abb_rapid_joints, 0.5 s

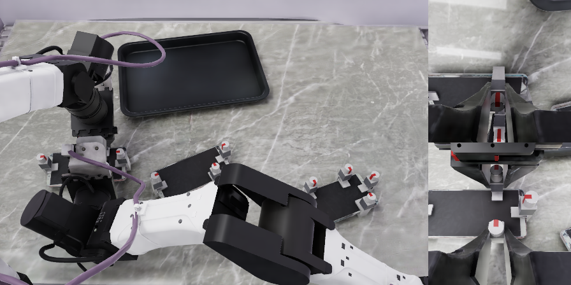R joints 77 144 104 -1 65 38, 269 216 44, 96 11 -28, 11 -99 -1, 16. L joints -16 98 63 -33 -9 -20, 342 224 57, 39 5 -92, 10 -99 -2, 16. Camera -116 2 711, 57 0 -82, 0 -100 0
T_ROB_R: MoveAbsJ [76.8,144.1,103.9,-0.9,64.8,38.4], vmax, fine, tool0;
T_ROB_R: g_MoveTo 16.3;
T_ROB_L: MoveAbsJ [-16.1,98.3,62.8,-33.0,-9.2,-19.6], vmax, fine, tool0;
T_ROB_L: g_MoveTo 16.3;

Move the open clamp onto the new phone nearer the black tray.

T_ROB_R: MoveAbsJ [75.8,145.5,109.9,-11.8,60.8,43.5], vmax, fine, tool0;
T_ROB_R: g_MoveTo 0.0;
T_ROB_L: MoveAbsJ [-14.2,103.3,68.2,-37.9,-6.0,-18.6], vmax, fine, tool0;
T_ROB_L: g_MoveTo 0.0;
